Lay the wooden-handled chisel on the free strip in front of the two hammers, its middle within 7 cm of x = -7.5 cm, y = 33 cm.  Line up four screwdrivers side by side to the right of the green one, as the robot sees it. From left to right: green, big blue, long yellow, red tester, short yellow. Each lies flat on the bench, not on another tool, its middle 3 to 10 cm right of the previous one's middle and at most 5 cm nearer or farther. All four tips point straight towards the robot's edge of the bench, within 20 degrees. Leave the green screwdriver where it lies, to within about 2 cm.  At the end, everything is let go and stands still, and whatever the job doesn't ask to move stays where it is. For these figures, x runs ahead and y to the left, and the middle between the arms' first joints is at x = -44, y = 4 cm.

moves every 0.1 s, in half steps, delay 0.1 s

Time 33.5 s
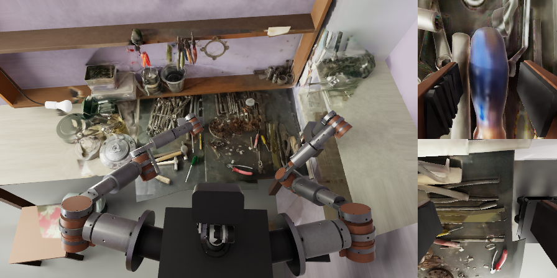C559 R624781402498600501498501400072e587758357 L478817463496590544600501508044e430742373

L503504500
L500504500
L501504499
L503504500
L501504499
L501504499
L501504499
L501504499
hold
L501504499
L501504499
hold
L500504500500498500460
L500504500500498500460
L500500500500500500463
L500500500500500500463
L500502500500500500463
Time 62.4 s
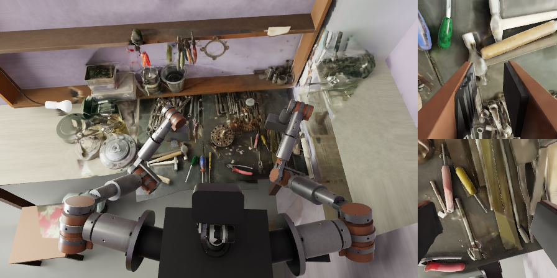C559 R590791433500599513599502485072e580755356 L462789413500600501400500504021e424760362

R450512520503462497500e491496498
R469506510503478497500e494498498
R489502503500492500500e499500499
hold
hold
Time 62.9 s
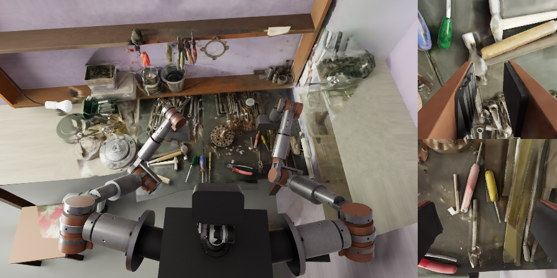C559 R582793436499599515600501504072e578753356 L462789413500600501400500504021e424760362

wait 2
R503510503499498499500e500500500
R510536509494492498500e501492508
R515562513487484497500e502482515
R509578511484480497500e503476521
R503580505484476500500e503476521
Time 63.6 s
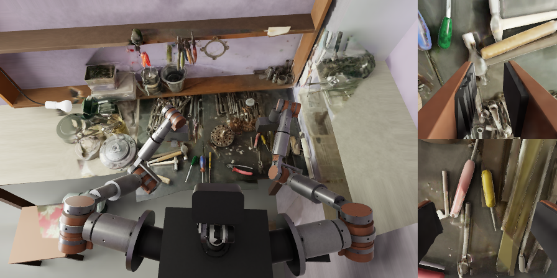C559 R584805439500600507599499515072e579751359 L462789413500600501400500504021e424760362

R496568499486478501500e504478520
R491540498492486501500e502484513
R496514499497494500500e500494506
hold
hold
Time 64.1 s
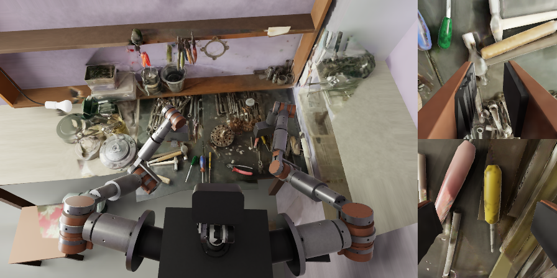C559 R584815439500600500596500526072e579747362 L462789413500600501400500504021e424760362

hold
hold
R503504500500500500460
R507508501500500500460
R507508501500500500478
R504510498500500500492
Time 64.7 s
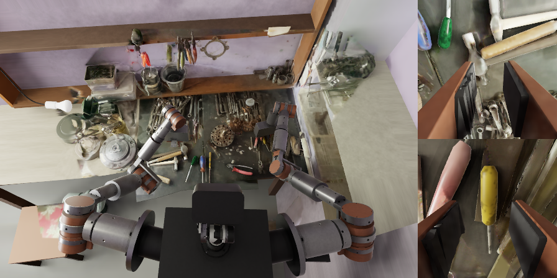C559 R585815439500600500596500526032e580748362 L462789413500600501400500504021e424760362

R501510499e518512500
R500508500e520512502
R504508501
R503508500
R500508500
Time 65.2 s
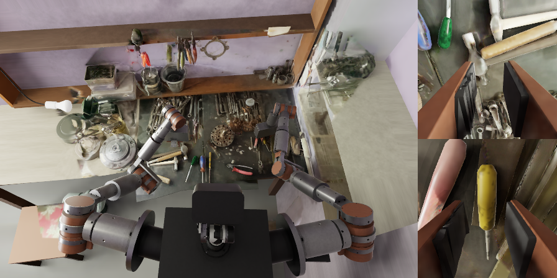C559 R585818439500600500596500527029e582750361 L462789413500600501400500504021e424760362

R500506500
R500504500
R499504499e516508500
R500506500e518510500
R504506501
